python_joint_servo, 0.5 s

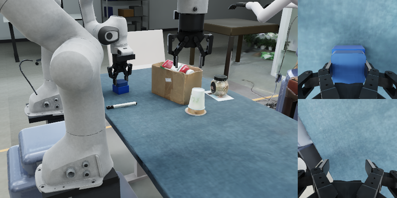R joints -22 -40 22 -154 15 115 -122, 340 -244 295, -1 0 -100, 91 -42 -1, 68. L joints 4 -1 11 -168 1 166 51, 325 338 59, 1 0 -100, -99 -15 -1, 53. Camera -143 -932 518, 41 83 -38, 90 -44 1
right.servo_j([-0.392, -0.702, 0.376, -2.683, 0.263, 1.999, -2.132])
right.gripper.move(0.068)
left.servo_j([0.077, -0.025, 0.194, -2.925, 0.011, 2.905, 0.894])
left.gripper.move(0.053)

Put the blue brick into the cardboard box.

left.servo_j([0.079, -0.027, 0.193, -2.925, 0.030, 2.898, 0.876])
left.gripper.move(0.013)
